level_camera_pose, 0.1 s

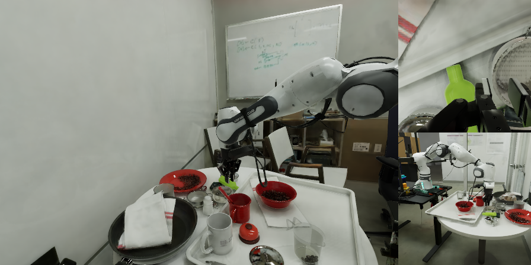R 114 446 823, 0 100 0, -85 0 -52, 21. Camera 527, -2 24 97, 100 7 0
R528611456500600500415500448021

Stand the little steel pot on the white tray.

R528621456500600500415500447022
